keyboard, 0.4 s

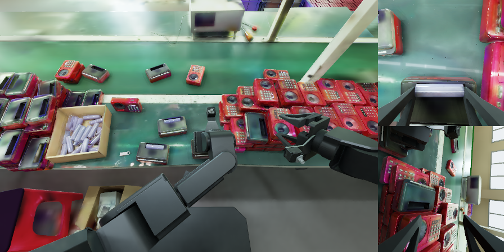R 261 407 235, -48 50 72, -10 -85 52, 57. L 68 557 261, -8 90 44, 100 4 8, 65. Base. Camera 605, 0 86 50, 100 0 0

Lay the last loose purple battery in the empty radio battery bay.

L> a1 r1 x41
